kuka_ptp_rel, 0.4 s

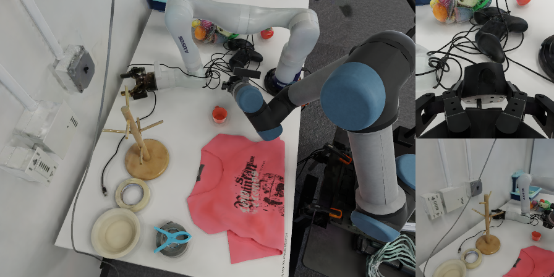R joints -211 -55 119 -191 -119 45, 541 -311 90, 20 -69 -70, -98 -13 -15, 58. Camera 500 403 1026, 10 -44 -89, -98 -22 0

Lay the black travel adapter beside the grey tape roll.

PTP_REL {A1 8.42, A2 -6.78, A3 5.93, A4 1.83, A5 -1.53, A6 0.83}
GRIP(18.4)
